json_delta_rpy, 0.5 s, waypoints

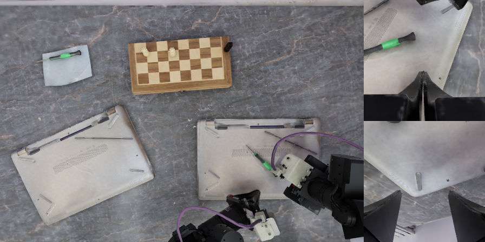R 261 -350 54, 3 3 -100, 85 -53 1, 67. L 234 -203 52, 39 -85 -35, -91 -42 -1, 0. Camera 457 5 739, -3 0 -100, 0 -100 0

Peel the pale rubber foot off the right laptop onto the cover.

{"right": {"position": {"x": -8.9, "y": 2.3, "z": -1.3}, "rotation": {"roll": 0.1, "pitch": 0.6, "yaw": 0.5}, "grip": 0.75}, "left": {"position": {"x": 0.7, "y": -0.9, "z": 2.0}, "rotation": {"roll": -0.4, "pitch": -0.1, "yaw": 0.0}}}
